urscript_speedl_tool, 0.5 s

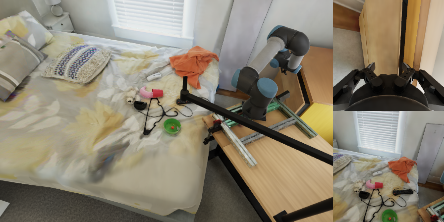R 1163 1072 1343, 62 77 -14, 74 -64 -21, 85. Camera 1056, 0 77 63, 100 0 0

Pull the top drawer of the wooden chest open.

speedl(in_tool([0.000, -0.040, -0.031, 0.00, 0.00, 0.00]), a=5)
rq_move(0)
